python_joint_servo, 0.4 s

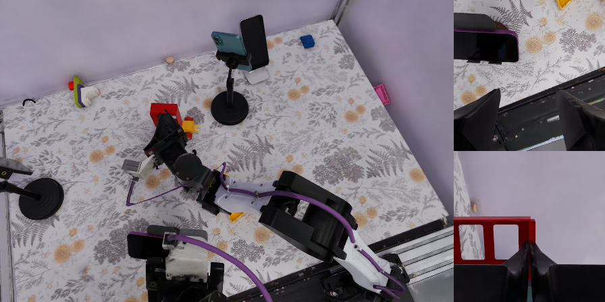R joints 44 136 79 59 24 -91, 507 46 152, 94 35 4, -4 -2 100, 3. L joints -73 73 70 -63 -28 -44, 136 70 205, 56 -22 -80, -38 -93 -1, 61. Camera 149 -6 782, 33 -10 -94, -30 -95 0
right.servo_j([0.761, 2.367, 1.382, 1.024, 0.411, -1.585])
right.gripper.move(0.003)
left.servo_j([-1.272, 1.271, 1.230, -1.096, -0.486, -0.771])
left.gripper.move(0.061)

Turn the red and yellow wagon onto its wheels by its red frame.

right.servo_j([0.763, 2.410, 1.376, 1.041, 0.413, -1.590])
right.gripper.move(0.000)
